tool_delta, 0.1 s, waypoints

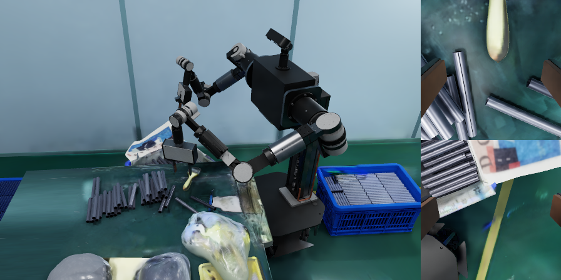R -179 1149 1998, -19 98 -10, -33 4 94, 74. L -123 1052 1291, 5 99 14, 95 0 -30, 65. Camera 1674, 0 56 83, 100 0 0

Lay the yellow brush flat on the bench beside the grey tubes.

L501500504500499498494
